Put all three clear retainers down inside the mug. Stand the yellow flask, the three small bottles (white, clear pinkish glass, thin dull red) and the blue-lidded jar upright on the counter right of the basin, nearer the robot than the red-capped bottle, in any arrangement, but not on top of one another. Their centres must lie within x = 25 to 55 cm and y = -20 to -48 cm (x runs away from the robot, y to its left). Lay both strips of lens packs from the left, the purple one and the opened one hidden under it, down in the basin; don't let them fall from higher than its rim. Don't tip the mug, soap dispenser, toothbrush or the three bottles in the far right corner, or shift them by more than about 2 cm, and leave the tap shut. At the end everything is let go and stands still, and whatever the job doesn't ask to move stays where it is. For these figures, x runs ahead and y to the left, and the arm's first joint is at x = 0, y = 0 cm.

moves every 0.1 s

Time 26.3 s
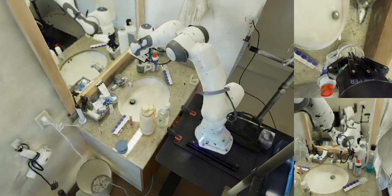C554 R487782538487599508416485552009e547657445

R495504505502500502491
R495502504502500502491
R495501504502501502491
R495501503
R496501503
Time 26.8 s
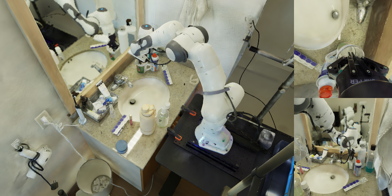C554 R487782539487599508416484552009e547658445

R497501502
R499501502
hold
hold
hold
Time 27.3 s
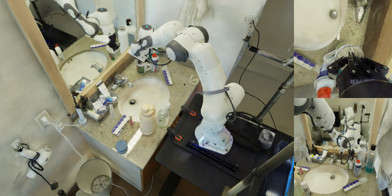C554 R486783540485598509416483552009e547658446

R500499499500500500514
R500499499500500500506
R501499499500500500506
hold
hold
